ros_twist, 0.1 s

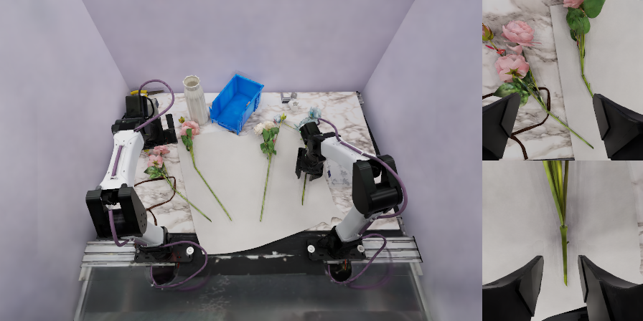R 281 -229 42, 16 -5 -99, -22 -97 1, 41. L 355 314 181, 54 -8 -84, 12 -98 17, 85. Camera -165 45 970, 49 -2 -87, -2 -100 1

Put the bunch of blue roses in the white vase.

right_twist: {linear: {x: -0.003, y: 0.000, z: -0.027}, angular: {x: 0.00, y: 0.00, z: 0.00}}
right_gripper: {position: 0.040}
left_twist: {linear: {x: 0.000, y: 0.000, z: 0.000}, angular: {x: 0.00, y: 0.00, z: 0.00}}
left_gripper: {position: 0.085}
